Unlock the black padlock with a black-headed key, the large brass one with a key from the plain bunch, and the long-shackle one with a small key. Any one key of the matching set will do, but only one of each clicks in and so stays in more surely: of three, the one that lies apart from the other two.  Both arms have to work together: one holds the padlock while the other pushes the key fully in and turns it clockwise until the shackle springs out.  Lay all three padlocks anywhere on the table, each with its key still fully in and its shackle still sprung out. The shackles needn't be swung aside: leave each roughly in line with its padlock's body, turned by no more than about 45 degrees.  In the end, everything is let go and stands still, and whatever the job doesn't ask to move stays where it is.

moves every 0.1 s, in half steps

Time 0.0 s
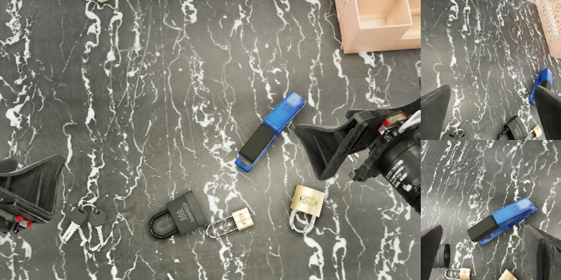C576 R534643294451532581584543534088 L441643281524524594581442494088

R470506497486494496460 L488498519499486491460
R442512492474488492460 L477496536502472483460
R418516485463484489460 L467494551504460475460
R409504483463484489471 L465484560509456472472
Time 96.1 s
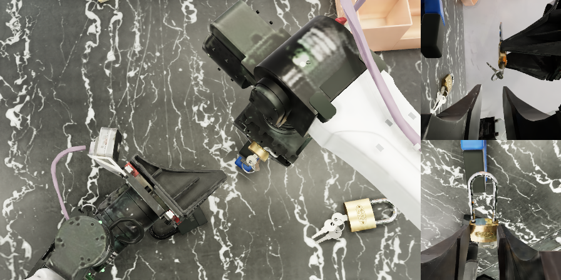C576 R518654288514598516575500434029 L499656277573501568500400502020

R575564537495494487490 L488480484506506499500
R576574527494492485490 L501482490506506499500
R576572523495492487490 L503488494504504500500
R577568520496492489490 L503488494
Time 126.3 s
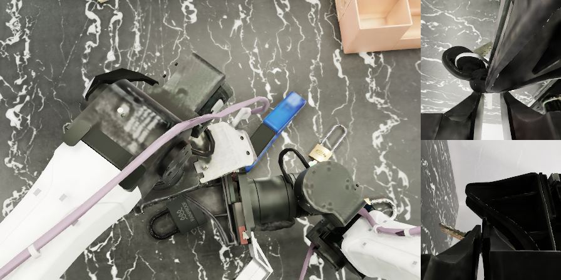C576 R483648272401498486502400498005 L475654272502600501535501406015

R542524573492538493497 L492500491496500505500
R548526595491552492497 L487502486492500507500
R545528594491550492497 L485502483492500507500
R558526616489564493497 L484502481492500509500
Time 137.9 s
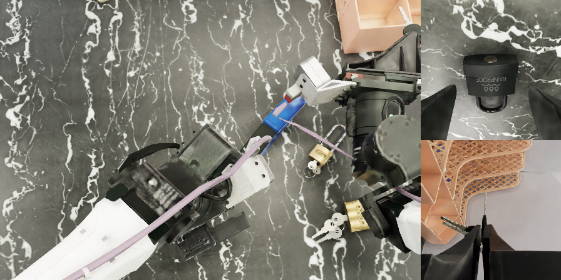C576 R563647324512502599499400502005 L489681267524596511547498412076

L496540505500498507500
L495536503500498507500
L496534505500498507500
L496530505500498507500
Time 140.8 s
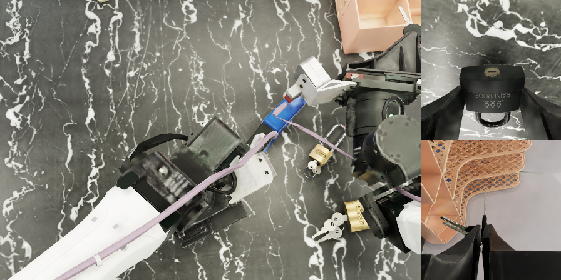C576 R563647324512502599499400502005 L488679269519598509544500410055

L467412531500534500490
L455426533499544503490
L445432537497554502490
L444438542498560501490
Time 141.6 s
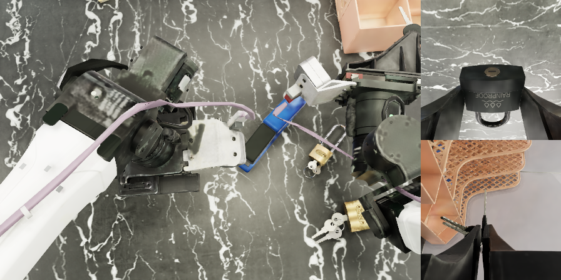C576 R563647324512502599499400502005 L474664283519598501503500400055

R471504494500492500497 L455460522494562494490
R440506489500482500497 L461462516493556492490
R414508483500476500497 L467466510493552492490
R431506485500480500497 L478476501493540492490
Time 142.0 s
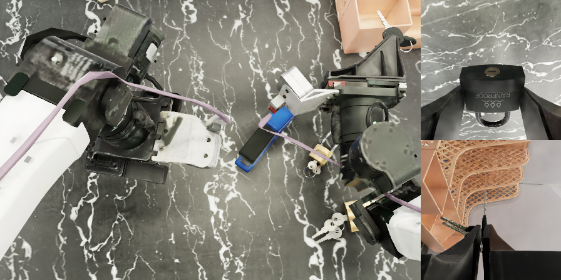C576 R555648322503503600498400503005 L468660288520598496480500402055

R436504482502482499497 L483478498492534491490
R434504478503480501497 L486476496492532491490
R422504474503478501497 L487472501494532490490
R436506477502482499497 L488476500497524490490
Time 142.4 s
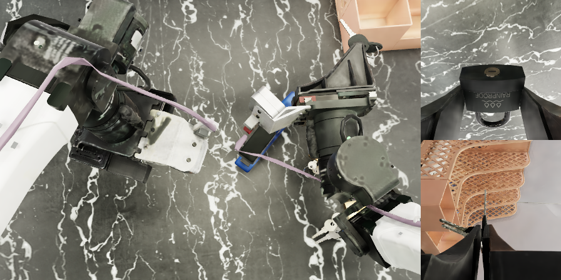C576 R543649320492503600498400503005 L466658290521597492467500406055

R438504473500482500497 L495482491495516491490
R438504469502480499497 L504486486494510494490
R425504463502478499497 L510486485494508494490
R440506468502482499497 L511486487494506494490
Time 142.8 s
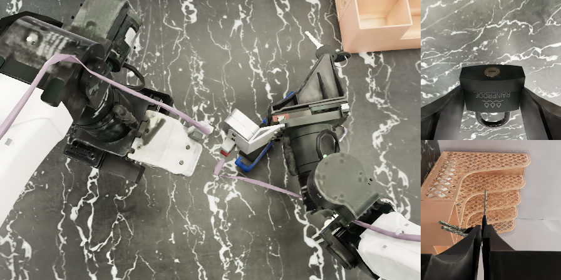C576 R532649315481503598498400502005 L465658290521597491463499407055

R442508464500482500497 L507486489496504493490
R444508463500482500497 L507486489496504493490
R432506454502478499497 L507486489496504493490
R446508462502482499497 L507486489496504493490
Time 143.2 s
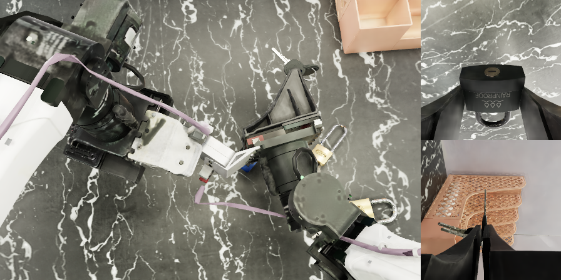C576 R521650310470503595498400502005 L465657289521597491463499407055

R448510458500482500497 L507486489496504493490
R449508456500480500497 L507486492497504495490
R438508446502476499497 L504488495
R450508453502480499497 L501492497
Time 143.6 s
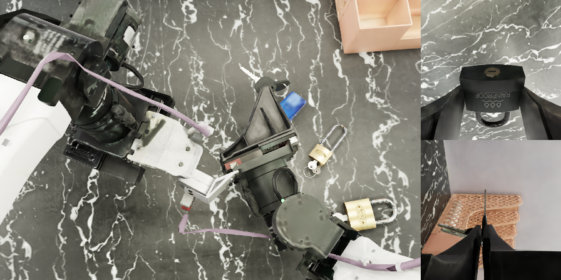C576 R511651303460502592498400502005 L466656289524597489462499408055

R455512450500482500497
R455512447499482498497
R447512436502478499497
R461514449501482497497
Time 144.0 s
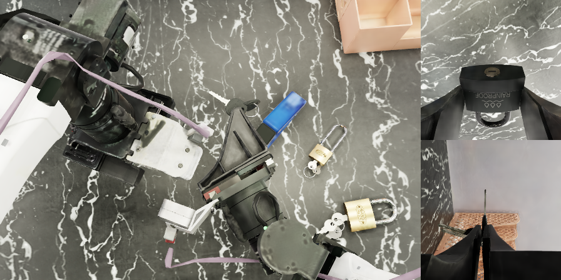C576 R501651295449502586499400501004 L466656288524596488461498408055

R464516447501482497497
R466514446501482497497
R461514437501480497497
R466516441501482497497
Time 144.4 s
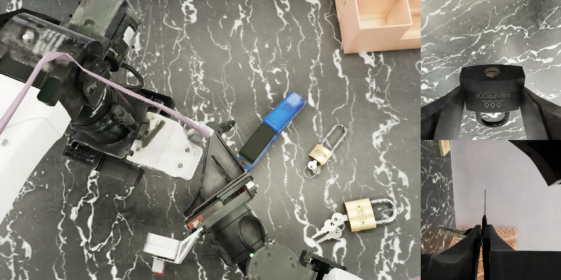C576 R494652287441501580499400501005 L466656288524596488461498408055

R470514457500486496497
R477514472501490497497
R476512479501492497497
R475508485501494497497
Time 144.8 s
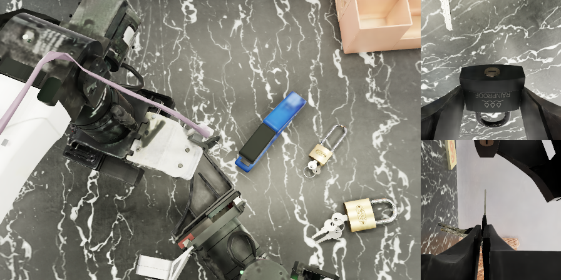C576 R490654283436503577497400502005 L466656288524596488461498408055

R475498485502494499497
R474492487501494502497
R480496489
R481502490502496499497
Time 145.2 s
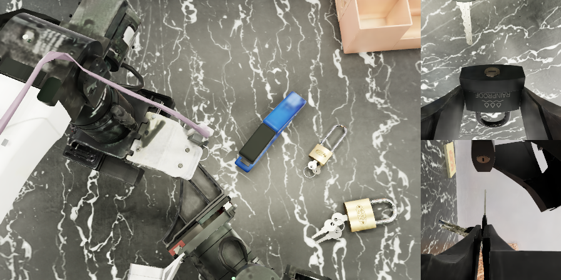C576 R486653281434501575499400501005 L466656288524596488461498408055

R481506490501496497497
R483506491
R487500494
R493498495
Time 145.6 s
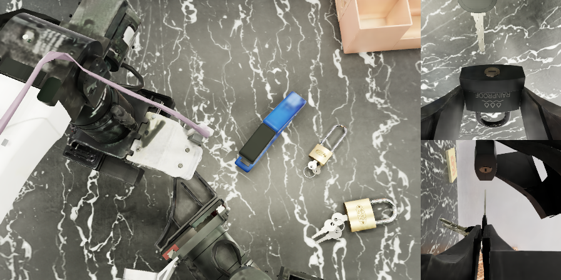C576 R484654280433502574499400501005 L466656288524596488461498408055

R496502498
R499504498
R499504498
R496504498
R499504498
R499502498
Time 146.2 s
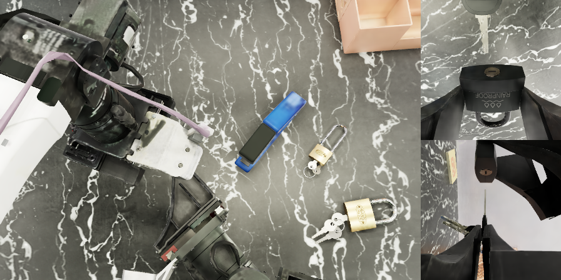C576 R484654279433502574498400501005 L467656288524596488461499408055

hold
hold
hold
hold
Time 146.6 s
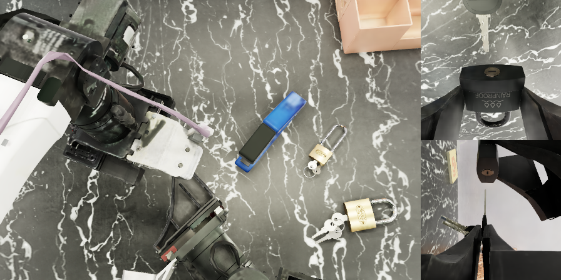C576 R484654279433502574497400501005 L467656288524596489461499408055

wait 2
R494498501501498502497
R488496503
R485496502
R483500503500496500497
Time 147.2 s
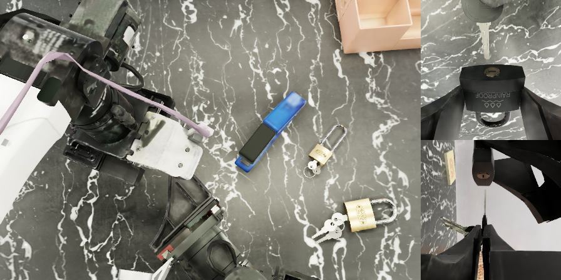C576 R482653280433501574498400500005 L466656288524596488461499408055

R482504501499494498497
R482508501499494498497
R487510501
R491510501
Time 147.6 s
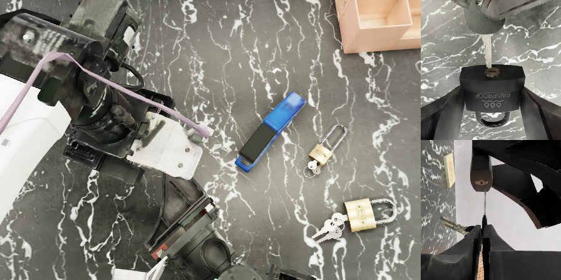C576 R481653280432501573498400500005 L466656288524596488461499408055

R496508500
R496504500
R496504500
R496504500
